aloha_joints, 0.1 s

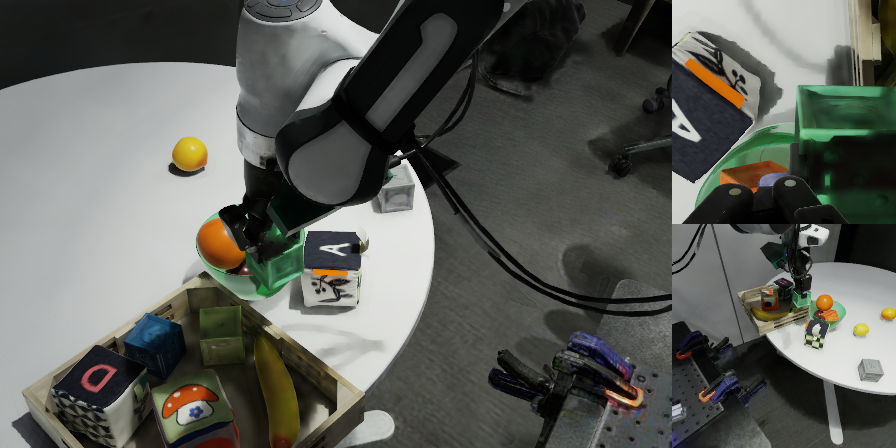R joints -13 18 11 -130 -16 155 34, 569 -25 170, 13 -7 -99, 38 92 -1, 50. Camera 149 545 830, 38 -64 -66, -86 -51 0
[-0.228, 0.312, 0.184, -2.277, -0.273, 2.708, 0.588, 0.57]

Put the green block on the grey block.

[-0.349, 0.286, 0.236, -2.290, -0.184, 2.687, 0.303, 0.12]
